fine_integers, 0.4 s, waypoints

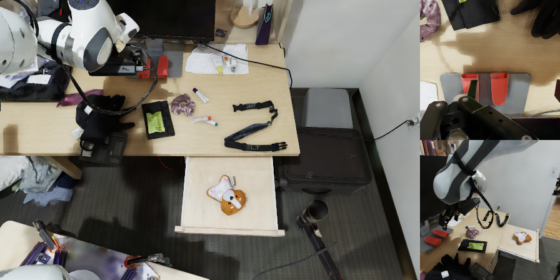R 688 111 194, 23 6 -97, -26 97 0, 87. Camera 136 -326 928, 43 11 -89, 25 -97 0
68774,11134,19370,-3790,28736,433,8703

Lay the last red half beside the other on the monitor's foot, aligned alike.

done
